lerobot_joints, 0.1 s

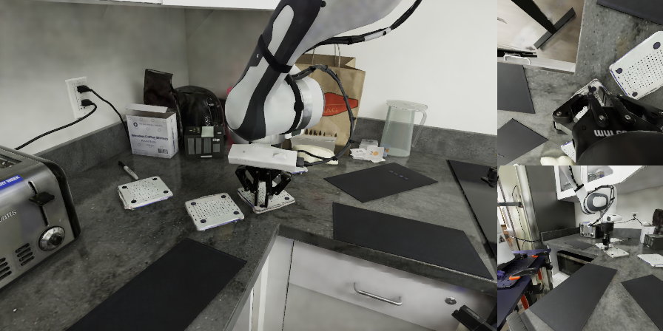R joints 15 35 -4 -113 3 149 39, 602 117 36, 1 0 -100, 52 85 0, 21. Camera 42 357 447, 84 -30 -46, -33 -95 3
{"j1.pos": 15.5, "j2.pos": 35.2, "j3.pos": -4.5, "j4.pos": -113.1, "j5.pos": 3.3, "j6.pos": 149.2, "j7.pos": 39.0, "grip.pos": 24}

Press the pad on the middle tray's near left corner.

{"j1.pos": 15.6, "j2.pos": 33.9, "j3.pos": -4.6, "j4.pos": -113.8, "j5.pos": 3.2, "j6.pos": 148.3, "j7.pos": 39.1, "grip.pos": 21}
